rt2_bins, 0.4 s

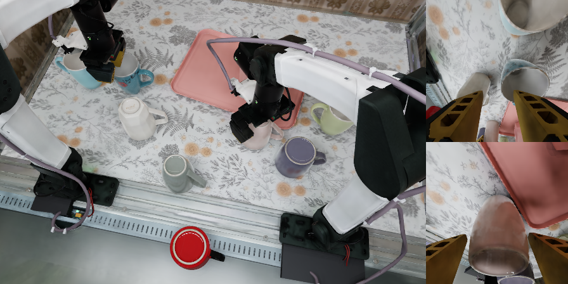R 224 -116 73, -3 -2 -100, 73 -68 -1, 92. L 276 269 129, -7 1 -100, 100 1 -7, 45. Camera -119 -67 701, 40 8 -91, 20 -98 0

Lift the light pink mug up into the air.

0 128 129 126 128 128 128 0 129 128 135 129 128 128 130
